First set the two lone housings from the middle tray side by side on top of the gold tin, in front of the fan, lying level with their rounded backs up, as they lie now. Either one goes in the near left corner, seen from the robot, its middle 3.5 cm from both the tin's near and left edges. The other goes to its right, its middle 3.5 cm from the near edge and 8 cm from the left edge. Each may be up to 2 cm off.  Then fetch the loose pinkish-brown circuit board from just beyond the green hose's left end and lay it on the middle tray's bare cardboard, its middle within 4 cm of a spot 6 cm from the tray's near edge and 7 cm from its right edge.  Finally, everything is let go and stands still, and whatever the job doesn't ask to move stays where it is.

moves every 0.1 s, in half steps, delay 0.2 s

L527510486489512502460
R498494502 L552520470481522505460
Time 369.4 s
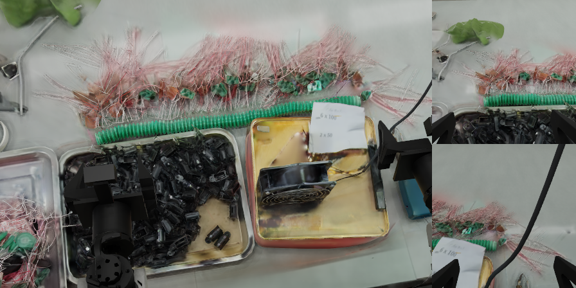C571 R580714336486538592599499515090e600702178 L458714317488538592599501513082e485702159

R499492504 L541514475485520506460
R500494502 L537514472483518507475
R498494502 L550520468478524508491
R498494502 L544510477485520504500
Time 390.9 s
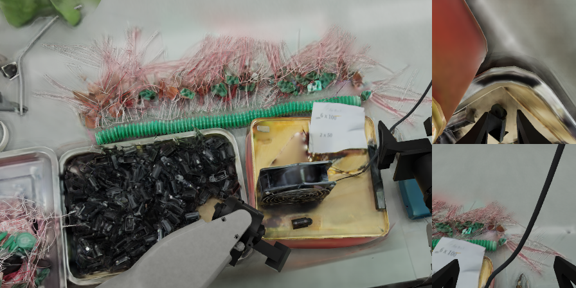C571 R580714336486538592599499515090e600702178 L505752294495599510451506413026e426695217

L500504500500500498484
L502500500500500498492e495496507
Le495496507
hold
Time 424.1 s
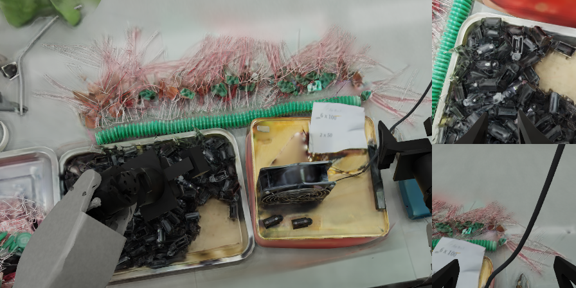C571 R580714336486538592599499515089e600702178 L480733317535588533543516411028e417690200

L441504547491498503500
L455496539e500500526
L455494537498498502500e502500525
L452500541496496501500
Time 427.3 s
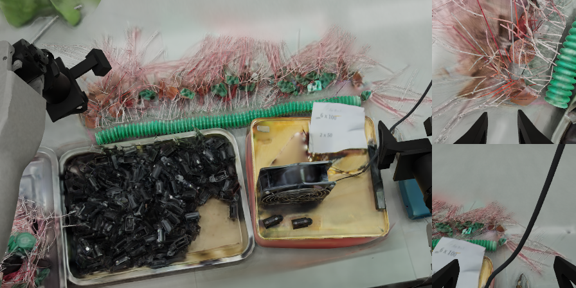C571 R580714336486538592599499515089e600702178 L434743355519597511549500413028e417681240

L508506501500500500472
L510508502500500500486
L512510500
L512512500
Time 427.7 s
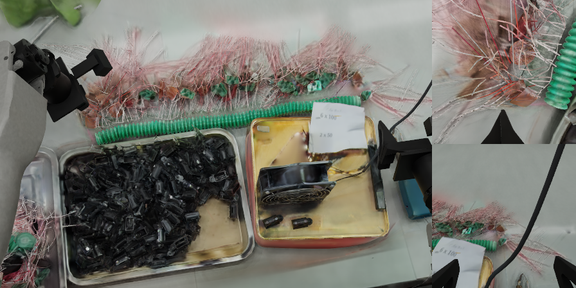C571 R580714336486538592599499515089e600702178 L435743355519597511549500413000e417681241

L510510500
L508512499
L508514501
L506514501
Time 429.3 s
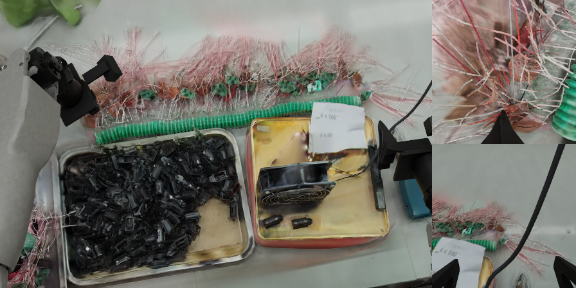C571 R580714336486538592599499515089e600702178 L438751356519597511550500413000e421684242

L500512500
L500512498
L500510498
L500508498
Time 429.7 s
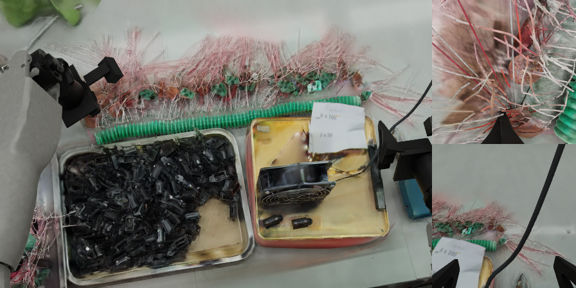C571 R580714336486538592599499515089e600702178 L438753356519597511550500413000e422684242

L502506498
L502504498
L502504498
hold
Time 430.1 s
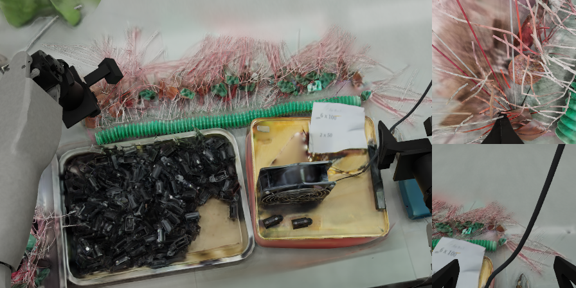C571 R580714336486538592599499515089e600702178 L438753356519597511550500413000e422684242

hold
hold
hold
L500502500
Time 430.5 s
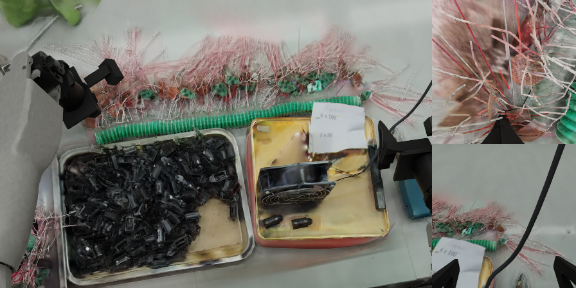C571 R580714336486538592599499515089e600702178 L438754356519597512550500413000e422685242

L500506500
L500510500
L500510498
L501506496
L498506498
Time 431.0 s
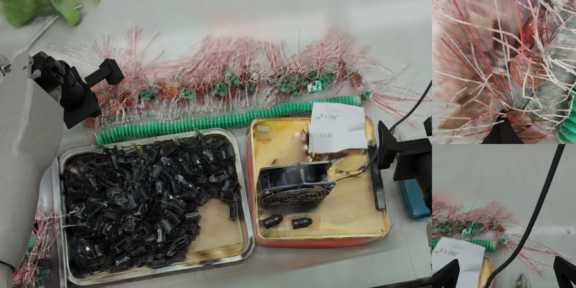C571 R580714336486538592599499515089e600702178 L438754356519597512549501413000e422685242

L498506502
L495506505
L490506509
L487502514
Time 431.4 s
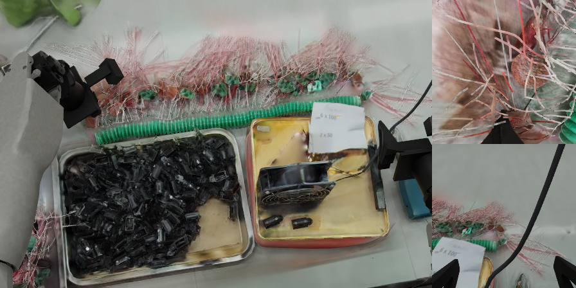C571 R580714336486538592599499515089e600702178 L437754357519597512549501413000e423685243

L490502509
L492500509
L490504512
L490504512
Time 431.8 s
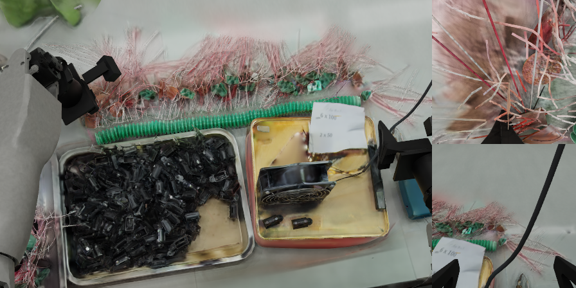C571 R580714336486538592599499515089e600702178 L436755358520597511549500413000e423684245

L485502514
L484500509
L482502509
L485502508
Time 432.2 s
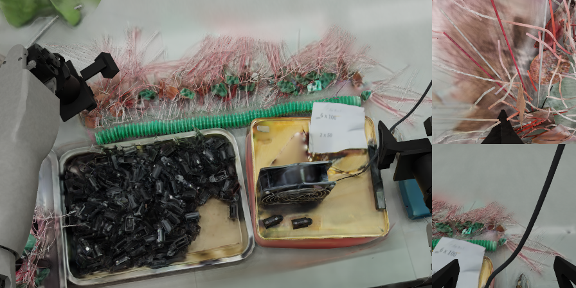C571 R580714336486538592599499515089e600702178 L435755360520597511549500413000e424684247

L489500504
L489500502
L489500502
L500500500500500500500
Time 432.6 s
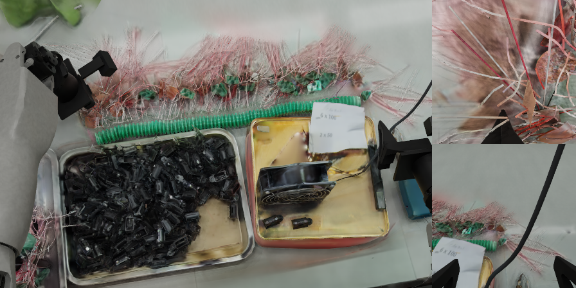C571 R580714336486538592599499515089e600702178 L435755360520597511549500413000e424683248

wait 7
L498480498497514495500
L496460497493526491500
L502464490490532486500
L499468496494530485500
L502478490494530487500
L509488481492530486500
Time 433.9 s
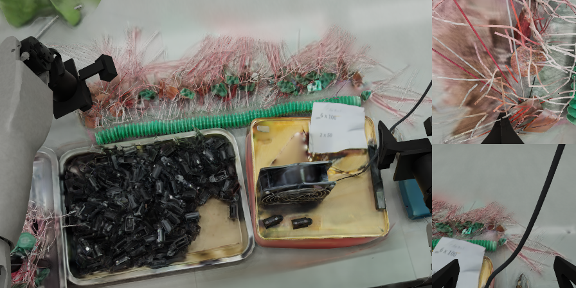C571 R580714336486538592599499515089e600702178 L436751358529596501529492405000e423681250

L513492482494526487500
L513496486496520489500
L512496490495514493500
L515500494497508495500e494490509
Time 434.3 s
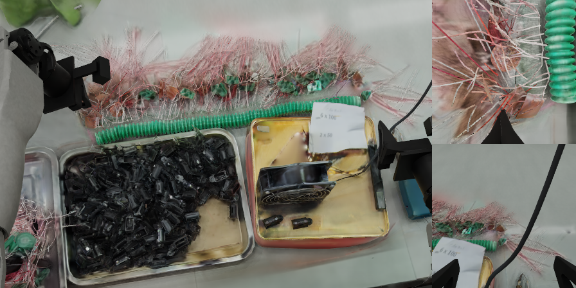C571 R580714336486538592599499515089e600702178 L436750355535593492510488401000e422678253

L519502497e491490503
L512498500
L502494500
L500494500
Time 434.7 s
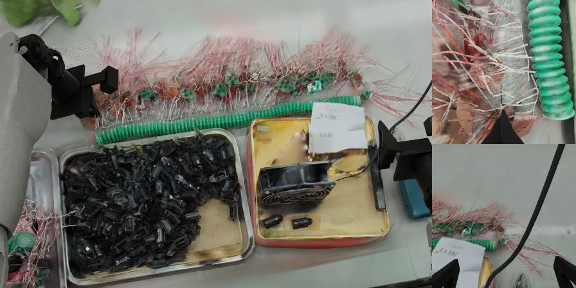C571 R580714336486538592599499515089e600702178 L440753353536593489506485401000e422678253

L500494500
L500492502
L500492500
L500494500
L500494500
L500496500
hold
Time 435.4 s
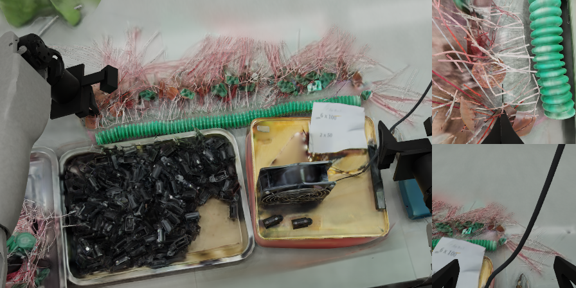C571 R580714336486538592599499515089e600702178 L440753353536593489506486401000e422678253

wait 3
L500504502
L498512502
L502514502
L502516502
L506514503
L508512503
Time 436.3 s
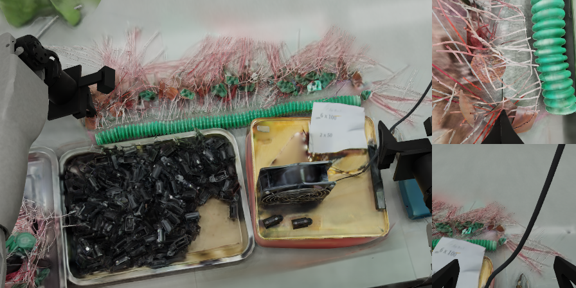C571 R580714336486538592599499515089e600702178 L439754353537592489507485401000e422678254

L506508503
L506508503
L501508506
L498510510
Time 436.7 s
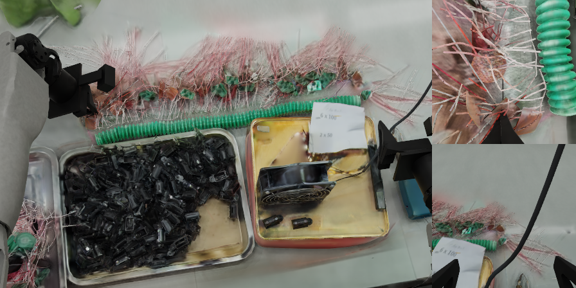C571 R580714336486538592599499515089e600702178 L439753354537592489507486401000e423678255

L496508511
L494508511e501488516
L494508509e498488514
L490506512
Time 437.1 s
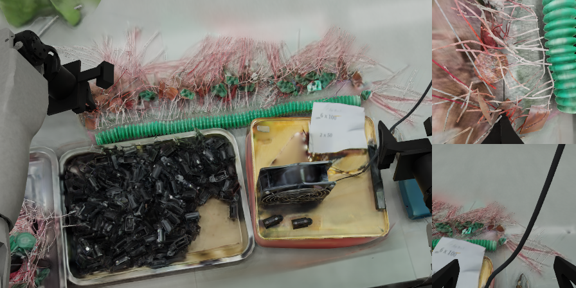C571 R580714336486538592599499515089e600702178 L438753356537592489506486401000e423676257

L486508510
L491506507
L498506502
L498510498
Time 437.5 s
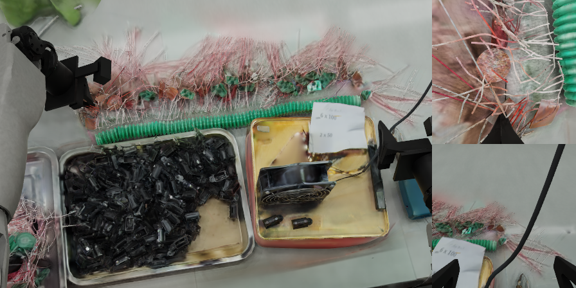C571 R580714336486538592599499515089e600702178 L437753358537592490507486401000e424675259

L500510498
L500510500
L500500500
hold
hold
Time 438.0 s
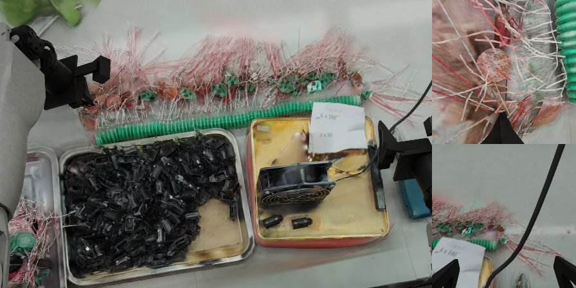C571 R580714336486538592599499515089e600702178 L437753359537592490507487401000e424675259

L498504498
L498504498
L498504498
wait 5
L500504500
L500504500
hold
L494504499
L488504498
L480504497
L470504495
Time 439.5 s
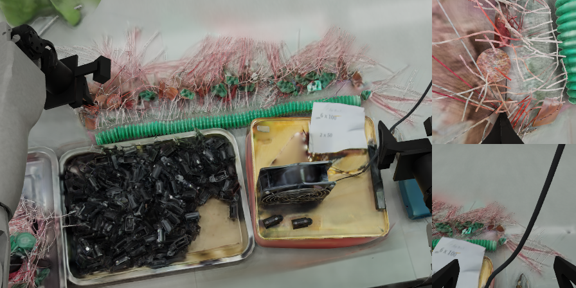C571 R580714336486538592599499515089e600702178 L436753359537592490506487401000e424675260

L467504490
L462502487
L458502483
L463504481
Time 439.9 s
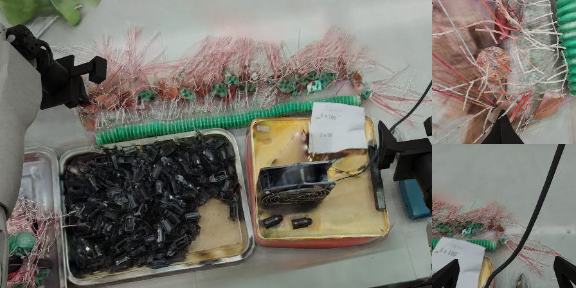C571 R580714336486538592599499515089e600702178 L432754357537592490506487401000e423674259

L479502492
L483502493e486490498
L481500491e483488495
L475498490
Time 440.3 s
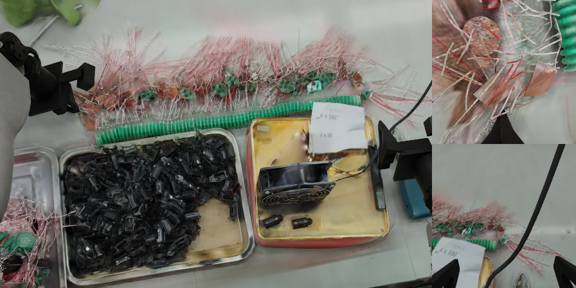C571 R580714336486538592599499515089e600702178 L429755356537592490506487401000e421674258

L477500490
L480500488
L482500489
L478500486
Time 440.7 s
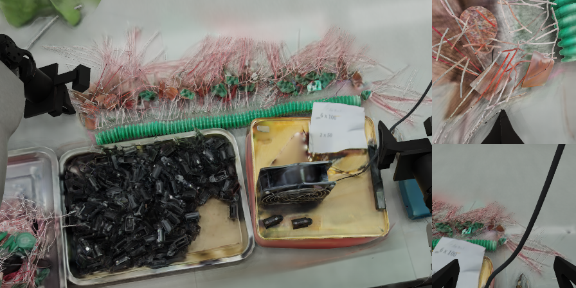C571 R580714336486538592599499515089e600702178 L427755355537592490506487401000e419673257

L480500488
L484500489
L487500494
L491500494
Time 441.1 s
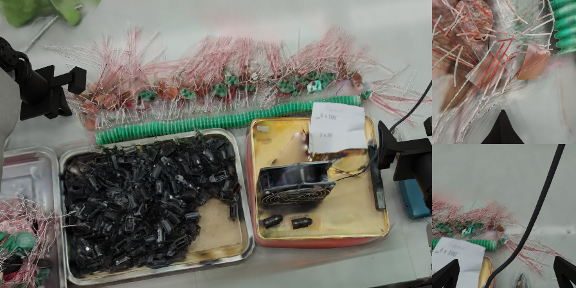C571 R580714336486538592599499515089e600702178 L425755354537592491506487401000e418673256

L491500494
L500500500
hold
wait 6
L500486502500484502540
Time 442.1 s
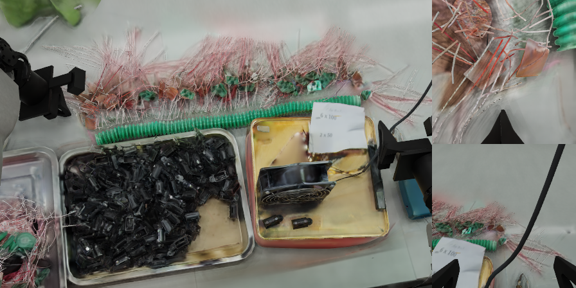C571 R580714336486538592599499515089e600702178 L425755354537592490506487401000e417673255

L501470504501470504540
L503466505504466503533
L505462505504466501512
L514466511504464503500
L522472512502466502500
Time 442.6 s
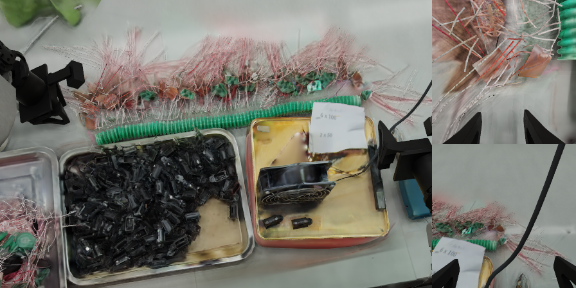C571 R580714336486538592599499515089e600702178 L424750354534594497530486406040e415673250

L528478515502468500500
L531480518502466500500
L537480519502466502500
L539482519504466503500
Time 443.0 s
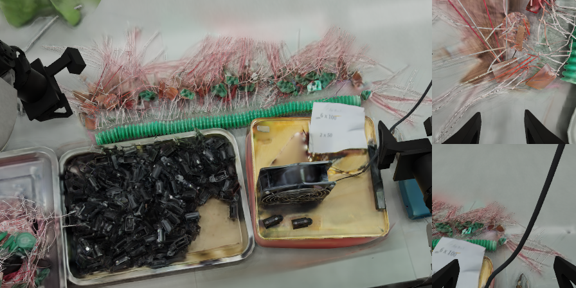C571 R580714336486538592599499515089e600702178 L426746356530595505554488417040e413674246

L534488514504482499500
L535496510503484496500
L528498513502478498500
L525498510502484498500
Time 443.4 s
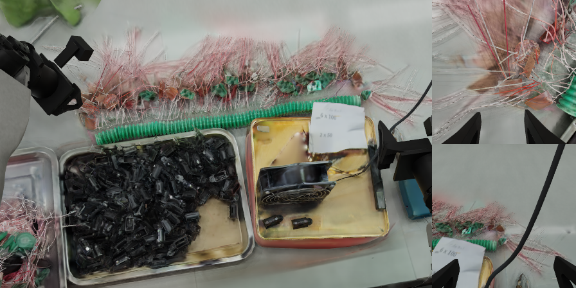C571 R580714336486538592599499515089e600702178 L431744358526596511568490428040e415677244

L527502507
L517506507
L513508508
L513508508
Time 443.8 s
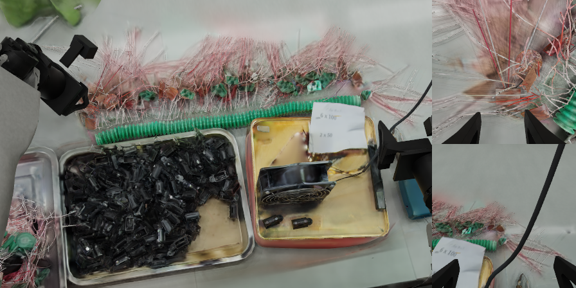C571 R580714336486538592599499515089e600702178 L433746359525596513573490433040e417679244

L513508508
L513504508
L511500508
L509496508e510508502
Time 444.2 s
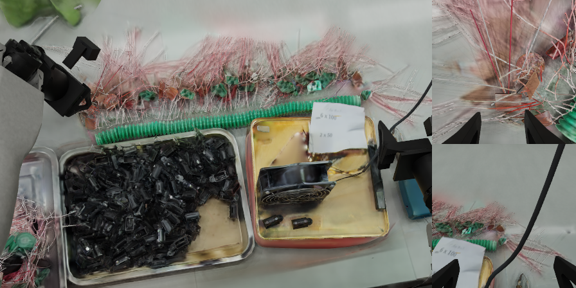C571 R580714336486538592599499515089e600702178 L434748359525596513574490433040e418680244

L507494507e508506501
L511496504
L511496504
L505494505
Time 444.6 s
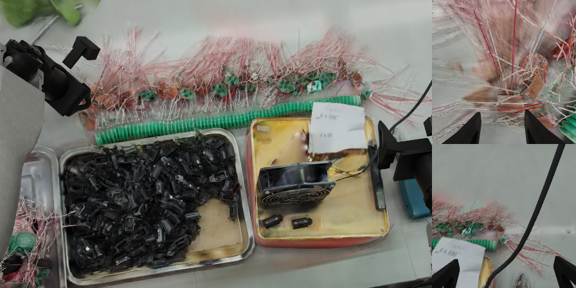C571 R580714336486538592599499515089e600702178 L434748359525596514574490433040e419681244

L503494505
L503496505
hold
hold
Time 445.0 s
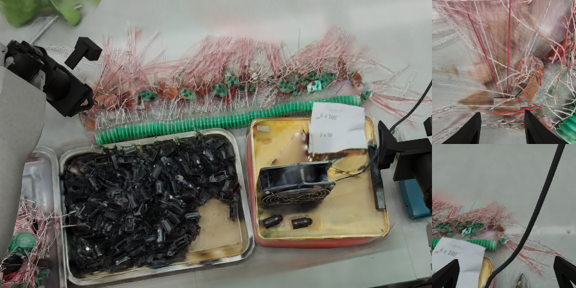C571 R580714336486538592599499515089e600702178 L434748359526596514573490433040e419681244

hold
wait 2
L503508494
L506516491
L506516491
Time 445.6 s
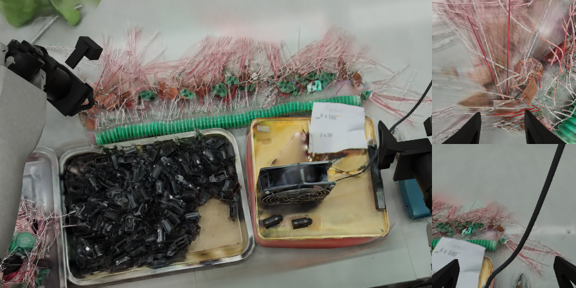C571 R580714336486538592599499515089e600702178 L434748360526596514573490433040e419681244

L505518493
L505516497
L505518497
L501512496
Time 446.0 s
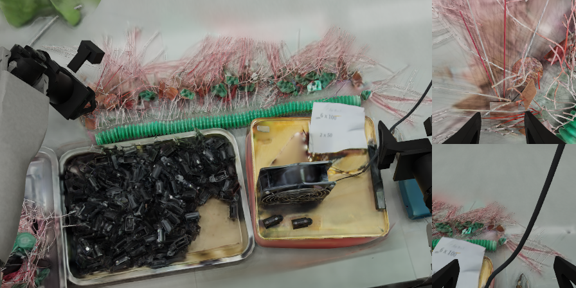C571 R580714336486538592599499515089e600702178 L435751359526596515573491432040e420682244

L501514496
L499516496
L500516498
L503514496
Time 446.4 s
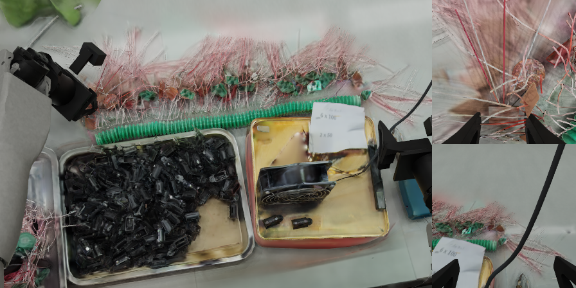C571 R580714336486538592599499515089e600702178 L435753359526596515573491432040e421683244

L501510496
L500504498
L498504498e508506499
L500504498e508506499
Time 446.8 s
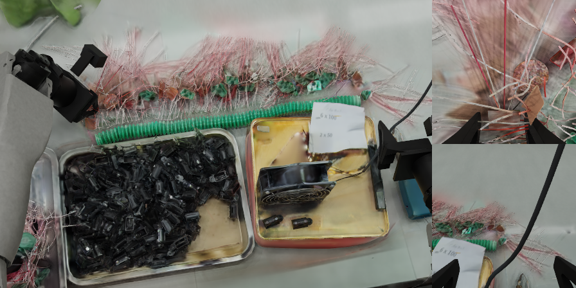C571 R580714336486538592599499515089e600702178 L436754359526595515573491432040e422683244

L503504496
L503504496
hold
hold
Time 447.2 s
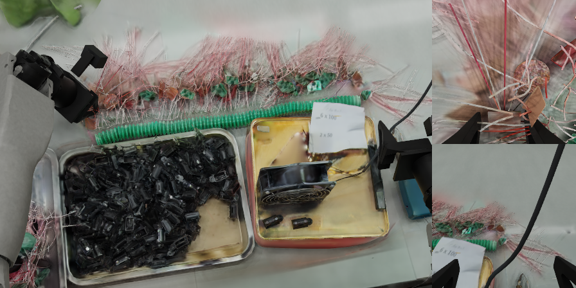C571 R580714336486538592599499515089e600702178 L436754359525596515573491432040e422684244

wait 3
L498502498
L497504495
L498504498500500500480
L498502498500500502480
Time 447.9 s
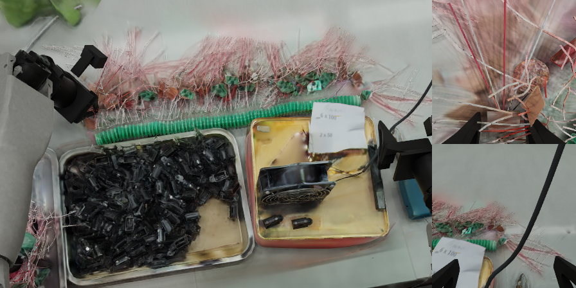C571 R580714336486538592599499515089e600702178 L436754359526595515573490432040e422684244

L498502498500500502490
L498502498500500502493
L498502498500500502493
L498502500500500502493
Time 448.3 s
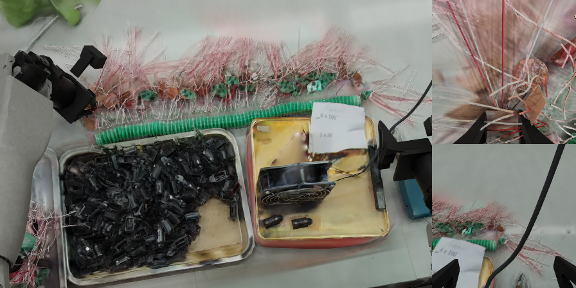C571 R580714336486538592599499515089e600702178 L435755359526595515573490433028e422684244

L486502498
L476500498
L462498496
L449498491
L438498485
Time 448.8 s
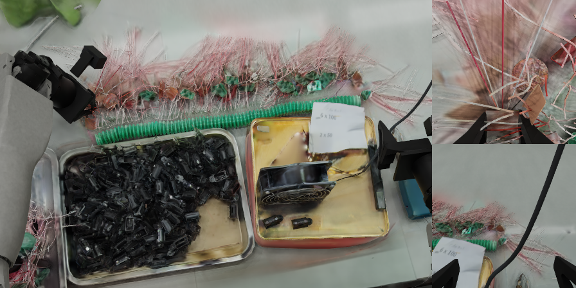C571 R580714336486538592599499515089e600702178 L435755359527595514572490432028e422683243

L436498483
L445500478
L457500478
L467500480
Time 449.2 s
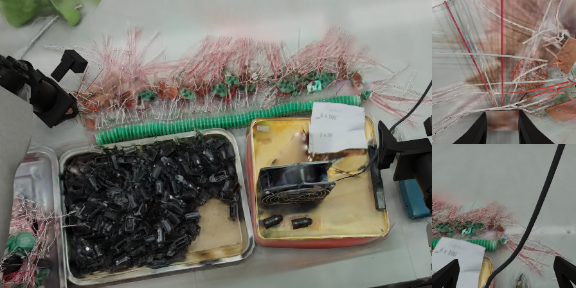C571 R580714336486538592599499515089e600702178 L424755355525596514573491432028e418682241

L482498489
L485498491
L485498491
L481498491
